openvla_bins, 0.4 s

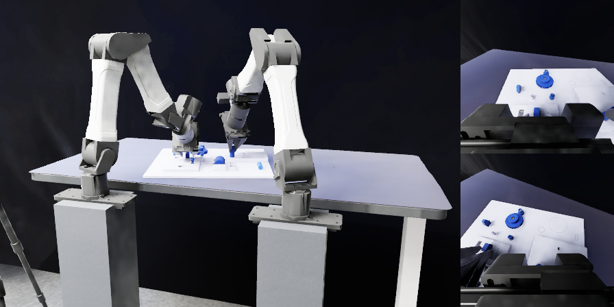R 7 -15 1393, -19 53 82, 96 -6 26, 13. L -142 3 1396, 1 21 98, 100 0 -1, 34. Camera 343, 0 -98 -22

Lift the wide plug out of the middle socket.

128 128 128 128 128 128 0 128 128 128 128 128 128 115
